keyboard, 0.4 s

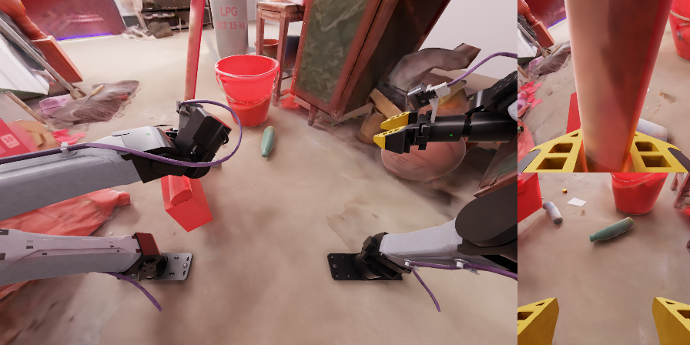R 335 254 350, -68 47 56, 64 2 77, 70. L -205 281 363, -45 25 86, 86 37 34, 23. Camera 549, 1 78 63, 100 -1 0

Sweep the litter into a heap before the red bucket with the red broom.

L> d1 r1 w1 x23
